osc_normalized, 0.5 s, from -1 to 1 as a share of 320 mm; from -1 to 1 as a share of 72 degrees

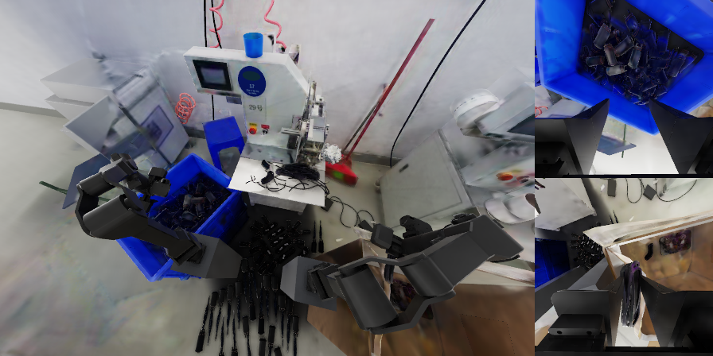R 117 -426 130, 1 -1 -100, -33 -94 1, 19. L 188 482 40, 13 16 -98, -99 -4 -14, 57. Camera -23 -58 664, 53 11 -84, 20 -98 0

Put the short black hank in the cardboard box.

[-0.314, -0.320, -0.014, -0.003, -0.002, -0.537, 1.00, 0.000, 0.000, 0.000, 0.000, 0.000, 0.000, -0.34]
